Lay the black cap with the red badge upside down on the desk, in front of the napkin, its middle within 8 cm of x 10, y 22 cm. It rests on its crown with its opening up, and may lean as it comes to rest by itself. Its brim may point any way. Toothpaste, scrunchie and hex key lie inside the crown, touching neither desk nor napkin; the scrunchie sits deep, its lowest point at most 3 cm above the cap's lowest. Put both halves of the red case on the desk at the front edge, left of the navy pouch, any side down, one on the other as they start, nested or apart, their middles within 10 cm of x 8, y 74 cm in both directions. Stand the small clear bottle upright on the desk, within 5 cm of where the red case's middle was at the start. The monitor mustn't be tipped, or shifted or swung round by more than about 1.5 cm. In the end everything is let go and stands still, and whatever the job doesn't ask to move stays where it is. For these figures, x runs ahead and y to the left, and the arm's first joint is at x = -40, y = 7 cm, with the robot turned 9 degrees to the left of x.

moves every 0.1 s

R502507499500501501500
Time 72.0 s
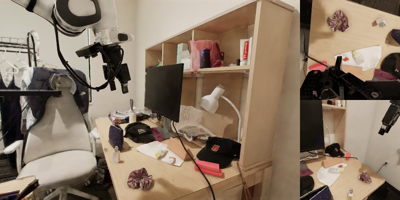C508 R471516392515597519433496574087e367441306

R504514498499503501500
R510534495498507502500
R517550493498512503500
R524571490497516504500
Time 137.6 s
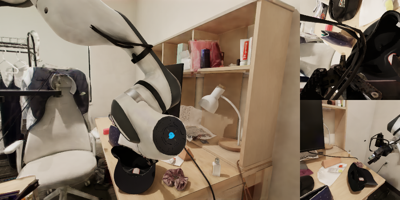C508 R489567393476550583556577470073e423447325

R482504565481467448487
R483504562482467447494
R484504560483464449486
R485504558484462452491
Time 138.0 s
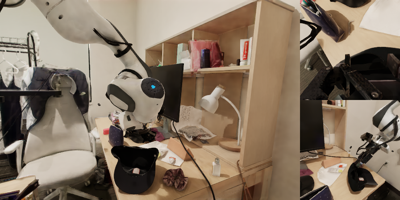C508 R484569415481574565594533490060e415444334

R486504558484456459486
R490503560484452466493
R495503564483449470487
R500506568483448473493
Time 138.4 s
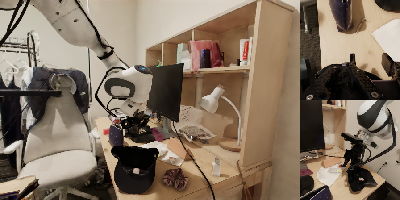C508 R477569432483590541591499541045e414446341

R502510569483449475488
R501512568483449476493
R502513559483453479488
R503511552484456480493
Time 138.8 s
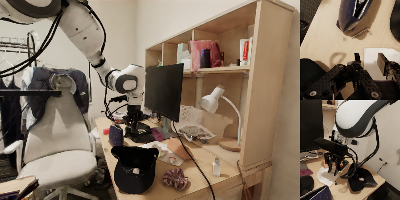C508 R475572449492598516554490583031e419452352

R503513547487465486494
R503515545490473492500
R503526536491478496493
R505536527491479497493
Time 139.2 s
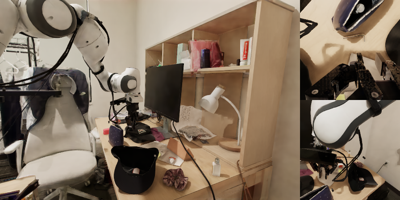C508 R473575459499600505529496596027e422459361

R505545519494485498495
R505550514497492499500
R504541511499496499500
R504529511
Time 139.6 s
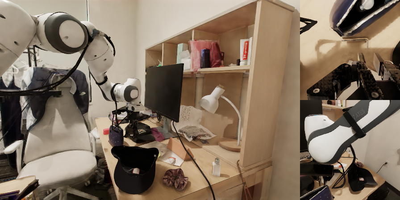C508 R474591461498600498517502598021e427468369

R503514511
R502503511
R502498511502500498500
R501496510502500498500
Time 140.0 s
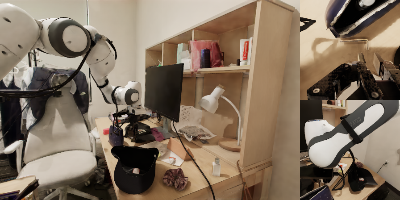C508 R475594462499600498517502599021e428470370

R501497509
R500498507
R499500505
R499500502
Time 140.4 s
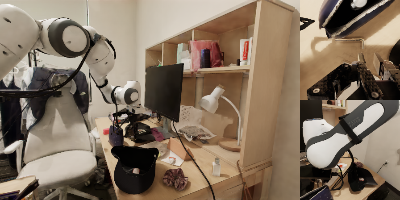C508 R475593464500600499516501599021e427470371

hold
hold
hold
hold
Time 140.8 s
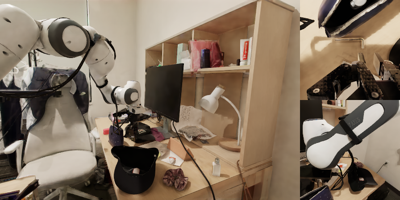C508 R475593464501600499516500599021e427470371

R498500500
hold
R498506499500499500500
R498512498500497500500
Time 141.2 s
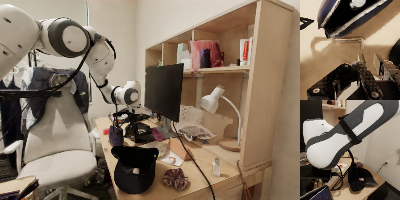C508 R475594464500600500516500599021e427470371

R497520497500496500500
R497525496500495500500
R498527496500496500500
R500526496499496499500
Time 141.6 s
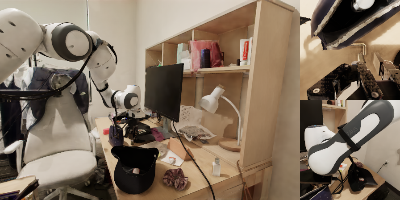C508 R474600464499600500515500599021e428473372

R501519496499497499500
R501514497499497498500
R501509498499497498500
R502506499499497498500
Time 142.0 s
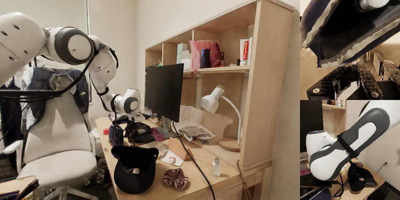C508 R474605463499600500515500599021e429475374

R502504499499497498500
R502503499499497498500
R502503499499497498500
R502503499499497498500
R502503499499497498500
R502503498500497498500
R502503498500497499500
R502503498
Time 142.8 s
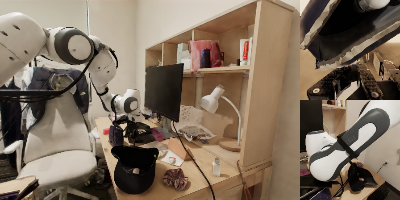C508 R474605463500600500514500599021e429475374

R502503497
R502503497
R502503497499498499478
R502503497499499499478
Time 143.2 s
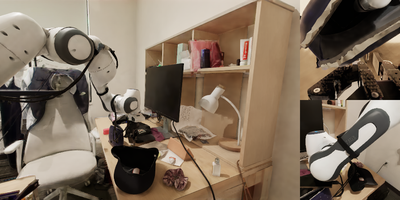C508 R474605463500600500513500599014e429475374

R501503498499499499480
R500503498500499500491
R500503499
R500503499
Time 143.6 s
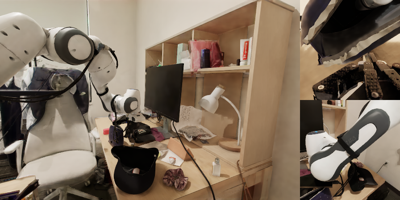C508 R474605463500600500512500599003e429475374

R500503499
R500503499
R500503499
R500503499
R500503499
R500503499
R500496499
R500489499
R502473500
R505456500
R506432493503491499496
R504413484505481500496
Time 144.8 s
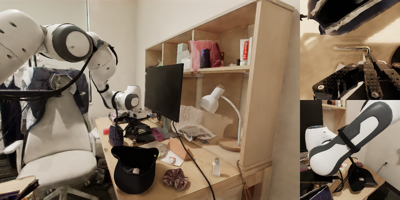C508 R478597465502600503507497600003e428472371

R500407468508471500496
R494409453509466501496
R491425433511461498496
R487449442508470498496
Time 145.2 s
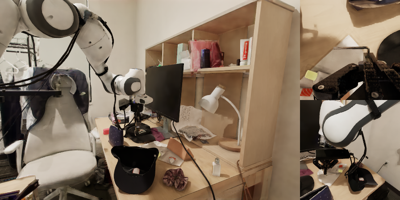C508 R482576458501599512477488597003e426459358

R487462437509470496496
R484475451507477496496
R486480447509474495496
R488484452508477494496
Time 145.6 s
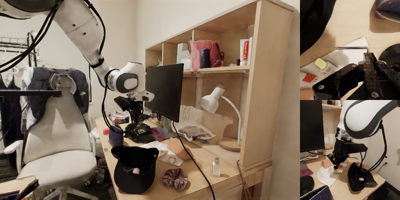C508 R482569442500598522447481583003e419449346

R491485446509475493496
R492486448508477492496
R493487446509475491496
R493489449509476491496
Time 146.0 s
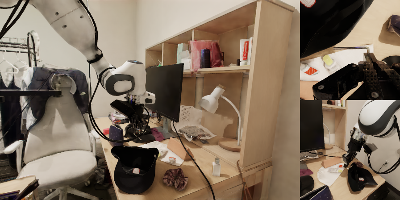C508 R483568430499595530429478567003e413445339

R493490447509473491496
R494491451509474490496
R494495447510473489496
R494499444511471489496
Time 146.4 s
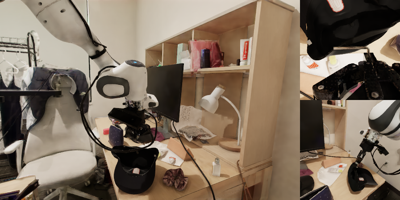C508 R485569415498592539412480543003e407442335

R493509450510473489496
R493516460510476490496
R492529482508480492496
R491539500508484493496
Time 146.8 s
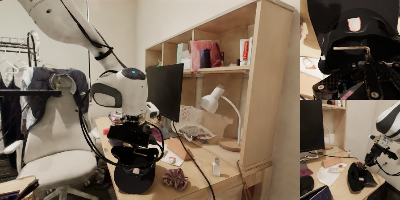C508 R484576399496589546402488516003e408442333

R494545517506490496496
R496548527504494498496
R499540531503497499496
R502530533503499499496
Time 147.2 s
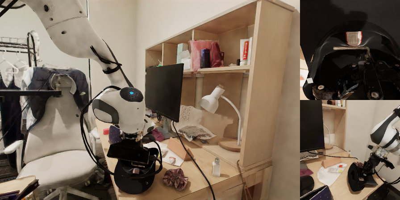C508 R482591402495588547401490508003e420446335

R505519530504500499496
R506512525504501499496
R506504520504501499496
R505499516503502500496
